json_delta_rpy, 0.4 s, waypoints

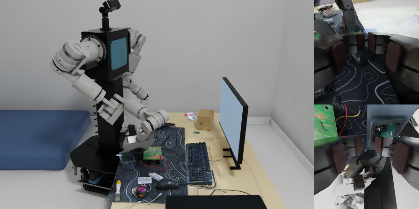R 251 -209 56, -44 56 -70, -80 -60 3, 37. L 186 -185 58, 3 -88 -47, -100 0 -6, 21. Camera 940 -1678 962, -32 88 -34, 94 34 0

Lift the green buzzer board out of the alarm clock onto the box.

{"right": {"position": {"x": 0.8, "y": -1.1, "z": -0.8}, "rotation": {"roll": 0.0, "pitch": 0.0, "yaw": -0.4}}, "left": {"position": {"x": -0.1, "y": -0.1, "z": -0.1}, "rotation": {"roll": 0.3, "pitch": 0.0, "yaw": -0.1}}}
